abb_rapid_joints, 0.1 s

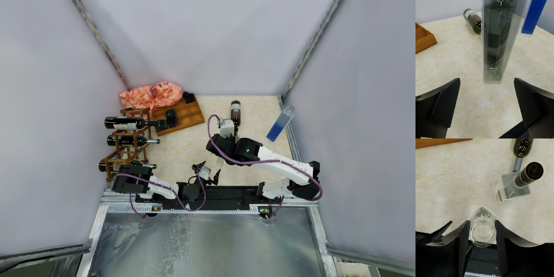R joints 71 76 86 -70 44 48, 192 -76 289, 76 12 -64, 16 -99 1, 37. L joints -94 89 24 63 -65 -3, 130 -22 159, 87 -48 -2, -48 -88 3, 86. Camera -140 -20 973, 47 2 -88, 1 -100 -2
T_ROB_R: MoveAbsJ [70.7,75.8,86.4,-70.1,43.6,48.1], vmax, fine, tool0;
T_ROB_R: g_MoveTo 37.2;
T_ROB_L: MoveAbsJ [-94.0,88.8,23.5,62.7,-65.4,-3.3], vmax, fine, tool0;
T_ROB_L: g_MoveTo 86.4;

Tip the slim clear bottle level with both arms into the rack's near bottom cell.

T_ROB_R: MoveAbsJ [70.3,75.9,88.4,-71.4,42.9,47.8], vmax, fine, tool0;
T_ROB_R: g_MoveTo 0.0;
T_ROB_L: MoveAbsJ [-94.7,93.5,26.9,65.8,-65.6,-2.1], vmax, fine, tool0;
T_ROB_L: g_MoveTo 86.7;
